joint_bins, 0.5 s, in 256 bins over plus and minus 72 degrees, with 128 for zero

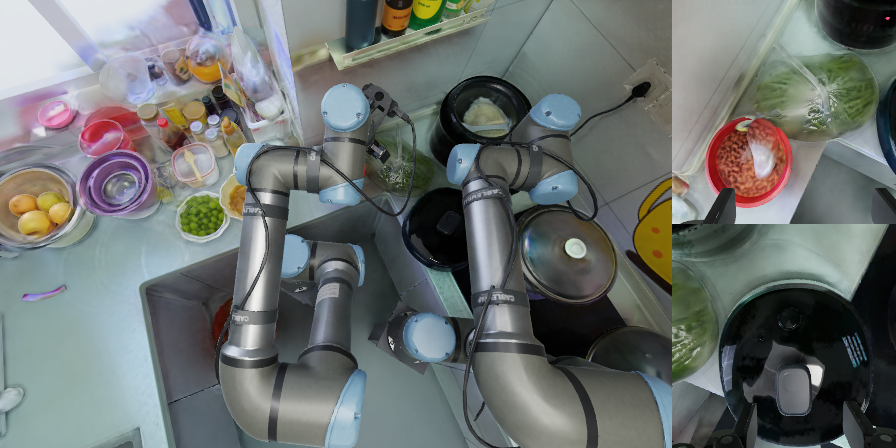R joints -65 -78 -108 -84 92 38, 417 -159 266, 0 0 -100, -23 -97 0, 60. L joints -66 -44 -121 -82 81 34, 320 159 358, 43 0 -90, -18 -98 -9, 87. Camera -116 -6 1060, 29 17 -94, 50 -87 0

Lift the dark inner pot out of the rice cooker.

116 84 181 105 124 117 142 92 107 130 135 152 155 196
